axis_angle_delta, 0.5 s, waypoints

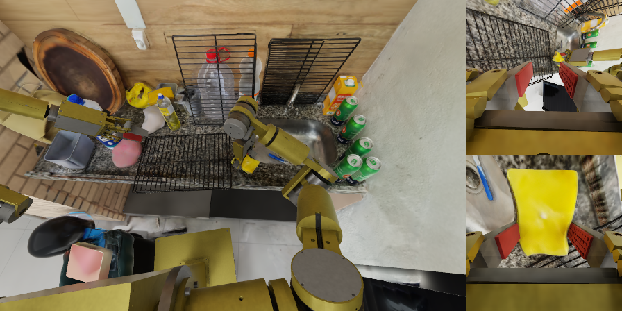R 448 -360 175, -1 0 -100, -73 69 1, 65. L 473 -13 420, 6 -68 -73, -15 -73 67, 42. Base. Camera 95 -280 916, 46 -4 -88, -14 -99 -2

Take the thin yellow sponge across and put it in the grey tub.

right position: 4.4 13.8 6.8; rotation: 0.65 -0.05 -0.76 31.5; gripper: 6.1
left position: 0.0 0.0 0.0; gripper: 4.4
base: 0.0 0.0 0.0
